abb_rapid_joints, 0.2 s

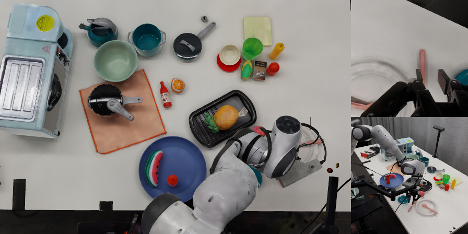R joints -17 33 -28 -109 -9 130 -62, 381 -456 62, -36 -18 -92, -44 90 -1, 32. Camera 302 -82 1384, 21 1 -98, 2 -100 0
MoveAbsJ [-17.0,32.7,-27.9,-109.2,-8.6,130.2,-61.7], vmax, fine, tool0;
g_MoveTo 31.6;

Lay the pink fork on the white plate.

MoveAbsJ [-18.4,34.1,-27.0,-107.9,-8.0,130.3,-63.3], vmax, fine, tool0;
